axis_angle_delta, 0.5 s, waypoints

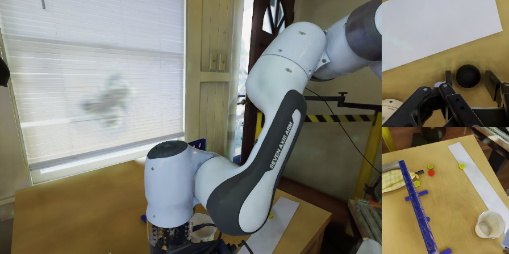R 536 369 16, -2 1 -100, 55 84 0, 46. Camera 363 636 479, 43 -87 -25, -89 -45 1

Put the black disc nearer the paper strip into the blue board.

position: 0.3 0.0 -0.4; rotation: -0.40 -0.91 0.12 1.1; gripper: 4.6
